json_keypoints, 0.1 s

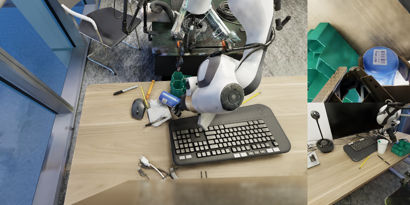R 656 -152 35, -37 -25 -89, 79 -59 -17, 57. Camera 958 -261 651, -44 0 -90, -2 100 1
{"arm": {"points": [701.4, -121.6, 142.1, 625.9, -128.9, 41.5, 687.1, -174.1, 28.4]}}

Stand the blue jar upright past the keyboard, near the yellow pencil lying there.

{"arm": {"points": [698.8, -122.3, 139.6, 620.5, -124.5, 37.7, 692.0, -181.3, 25.5]}}
